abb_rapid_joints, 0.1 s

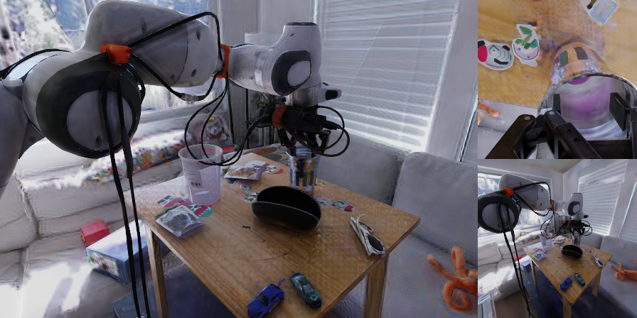R joints -11 34 10 -68 -3 114 -13, 775 -47 101, 21 5 -98, -19 98 1, 56. Camera 125 -460 415, 64 66 -38, 71 -70 -2
MoveAbsJ [-11.2,34.0,10.0,-68.5,-2.9,113.7,-13.2], vmax, fine, tool0;
g_MoveTo 56.1;

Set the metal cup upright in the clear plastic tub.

MoveAbsJ [-11.3,34.1,9.9,-69.9,-2.9,115.7,-13.3], vmax, fine, tool0;
g_MoveTo 57.0;
